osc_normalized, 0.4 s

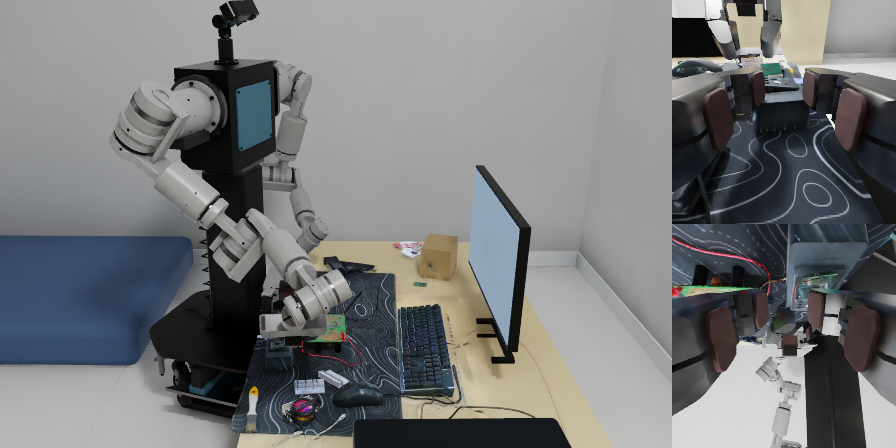R 309 -279 83, -35 73 -59, -91 -41 3, 51. L 227 -195 58, 25 -96 -13, -97 -25 -3, 52. Camera 940 -1678 962, -32 88 -34, 94 34 0

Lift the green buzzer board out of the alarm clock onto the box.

[0.032, -0.035, -0.009, 0.023, 0.010, 0.004, -0.02, 0.000, 0.000, 0.000, 0.000, 0.000, 0.000, -0.02]
